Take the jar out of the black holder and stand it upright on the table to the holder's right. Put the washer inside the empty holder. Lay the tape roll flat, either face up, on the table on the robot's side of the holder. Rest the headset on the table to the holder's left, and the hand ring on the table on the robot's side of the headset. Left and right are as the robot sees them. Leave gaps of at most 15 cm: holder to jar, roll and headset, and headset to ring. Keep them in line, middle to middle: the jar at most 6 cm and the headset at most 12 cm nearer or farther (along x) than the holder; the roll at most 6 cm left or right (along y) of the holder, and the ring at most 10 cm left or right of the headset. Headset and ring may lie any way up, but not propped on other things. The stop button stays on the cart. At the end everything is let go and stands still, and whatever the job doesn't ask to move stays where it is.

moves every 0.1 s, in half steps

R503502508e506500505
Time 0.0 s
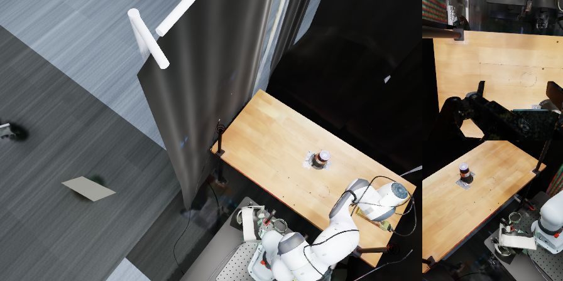C568 R685876308501600492418505556085e585793249

R513506533500502500500e521498521
R529514573500504497500e544496547
R543524626501506496500e571498576
R552542677501508496500e597504610
R553564721501510496500e615516639
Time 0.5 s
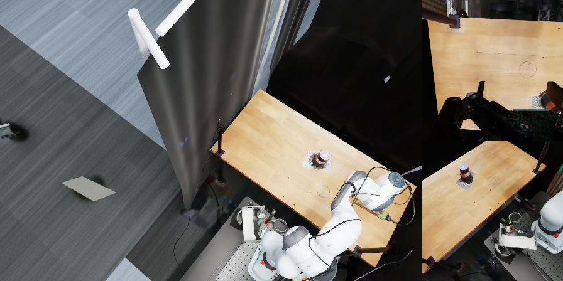C568 R689879324504600493418507557085e592793257

R548588751501510499500e625534664
R536572689501510501500e597532629
R525588698503510503500e595548634
R513602709506512502500e587564641
R492620736509512502500e580580654
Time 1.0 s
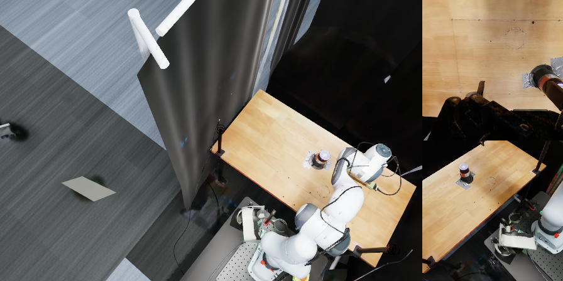C568 R692895362504600494421506560085e608799280

R491594682506510502500e560568620
R480606677506510502500e553578619
R472608668507510504500e545584612
R462608664509512505500e538588605
R457602646507510507500e530584593
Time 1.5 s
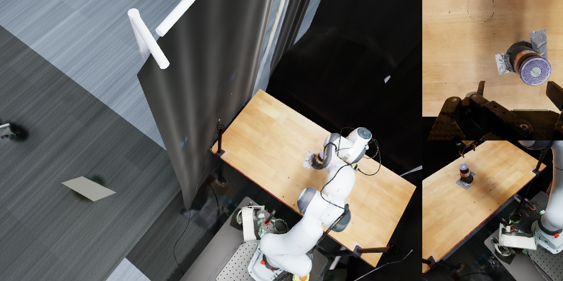C568 R684916393501600498423503563085e616811300

R468576608506510505500e520566571
R487542566503508503500e513544543
R504514535504506501500
R508496518504506501500
R506492511504504501500
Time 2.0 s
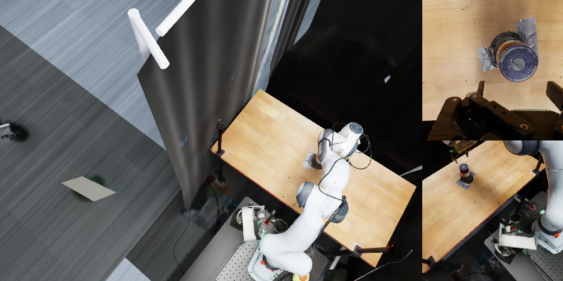C568 R681925403500600499424501565085e618819308

R505494507
R503496505
R502498504
hold
hold
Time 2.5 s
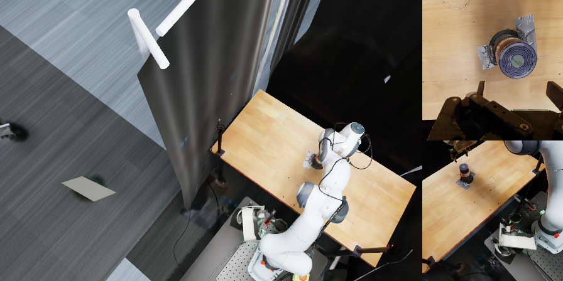C568 R681924404500600500425500566085e618819308

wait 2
R481520491
R462540483
R459564480
R460576478
R469572481
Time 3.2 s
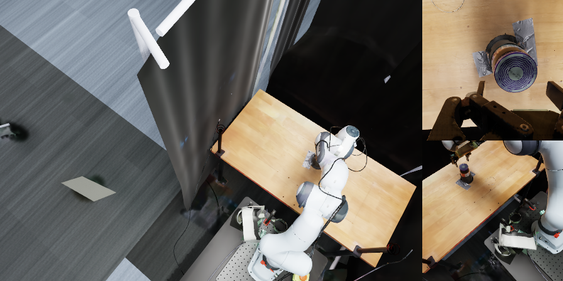C568 R677932402499600500425499566085e618819309

R478562483
R484548488
R487538491
R488528492
R490524494
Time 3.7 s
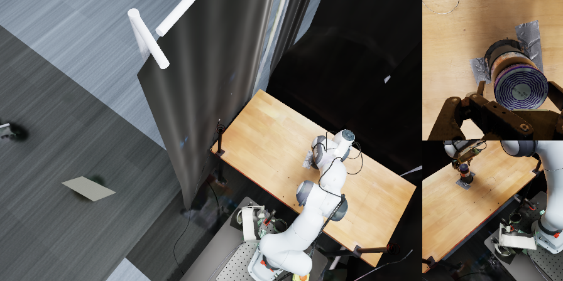C568 R676941401499600500425499566085e619821310

R490520494
R490520494
R490520494
R488520495
R488514495
